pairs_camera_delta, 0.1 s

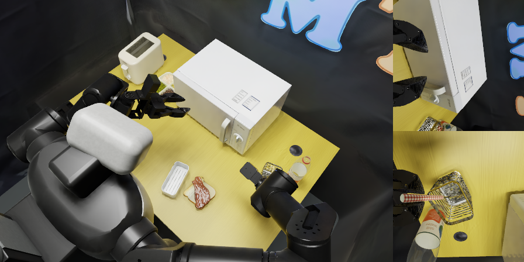R 318 224 1108, 35 12 93, 63 -76 -14, 13. L -42 -101 1090, 78 -8 62, 44 78 -46, 44. Camera 1194, -1 -50 -86

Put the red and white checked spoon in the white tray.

R: position x=-1 y=+1 z=-14 rotation rx=+0.0 ry=-0.1 rz=+0.0 grip=-13 | L: position x=+0 y=+0 z=+0 rotation rx=+0.0 ry=+0.0 rz=-0.1 grip=+1
